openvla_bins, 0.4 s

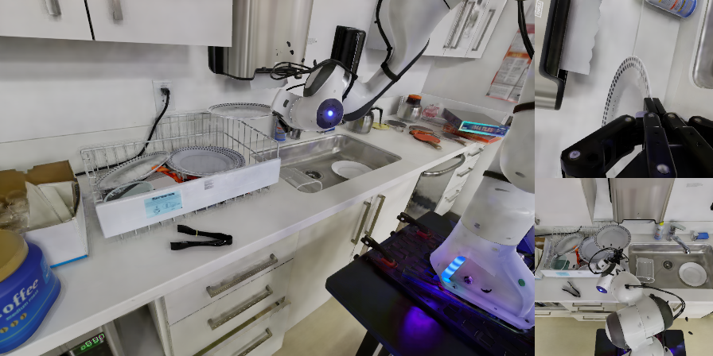R 32 -230 916, -33 -23 92, 26 91 32, 4. Camera 669, 9 -86 -50

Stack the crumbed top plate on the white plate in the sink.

164 130 137 125 149 137 0
